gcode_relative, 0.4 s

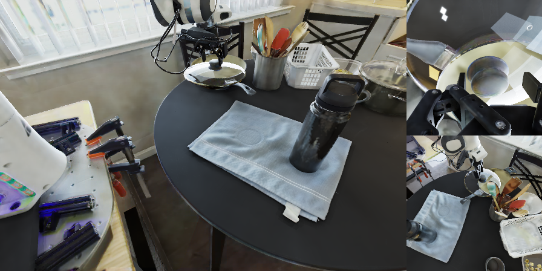R 633 297 134, 24 14 -96, -49 87 1, 76. Camera 210 -402 481, 33 65 -69, 87 -49 -4

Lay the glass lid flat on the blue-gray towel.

G91 G1 X2.5 Y1.7 Z-11.4 A0.0 B0.0 C0.0 S75.7
